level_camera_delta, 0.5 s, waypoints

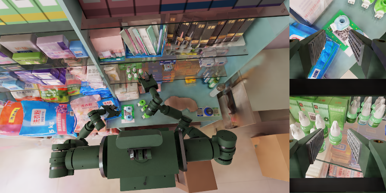R -30 1027 547, -27 56 78, 94 -1 33, 41. L -241 1207 317, 27 91 30, 75 0 -66, 39. Camera 1397, -2 94 34, 100 2 0

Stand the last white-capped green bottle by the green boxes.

R513474464500500500502 L500500500500500500502
